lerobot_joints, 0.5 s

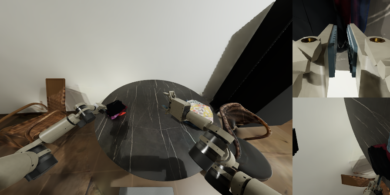R joints 154 -107 35 106 -11 -92 -39, 566 -111 321, 89 35 -30, -34 6 -94, 75. L joints -137 -76 135 -85 -6 72 86, 722 396 70, 66 1 -76, -57 66 -49, 9. Base. Camera 167 -1 650, 79 0 -62, 0 -100 0
{"right_j1.pos": 154.3, "right_j2.pos": -107.4, "right_j3.pos": 35.3, "right_j4.pos": 105.6, "right_j5.pos": -11.4, "right_j6.pos": -92.1, "right_j7.pos": -39.4, "right_grip.pos": 99, "left_j1.pos": -136.7, "left_j2.pos": -75.9, "left_j3.pos": 135.4, "left_j4.pos": -85.3, "left_j5.pos": -5.6, "left_j6.pos": 71.6, "left_j7.pos": 86.5, "left_grip.pos": 11, "forward.pos": 0.0, "left.pos": 0.0, "turn_left.pos": 0.0}

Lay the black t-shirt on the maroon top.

{"right_j1.pos": 154.3, "right_j2.pos": -107.4, "right_j3.pos": 35.3, "right_j4.pos": 105.6, "right_j5.pos": -11.4, "right_j6.pos": -92.1, "right_j7.pos": -39.4, "right_grip.pos": 99, "left_j1.pos": -138.3, "left_j2.pos": -75.9, "left_j3.pos": 135.5, "left_j4.pos": -86.3, "left_j5.pos": -6.9, "left_j6.pos": 73.9, "left_j7.pos": 86.6, "left_grip.pos": 0, "forward.pos": -0.1, "left.pos": -0.1, "turn_left.pos": 0.0}
